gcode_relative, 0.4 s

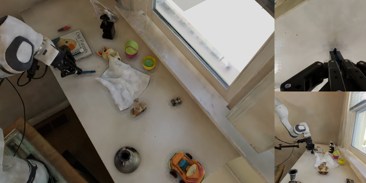R 437 127 22, 33 -36 -87, 73 69 -1, 7. Camera 234 -392 812, 33 30 -90, 65 -76 -1

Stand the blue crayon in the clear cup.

G91 G1 X-18.9 Y-42.8 Z78.1 A4.4 B0.0 C-2.5 S0.0
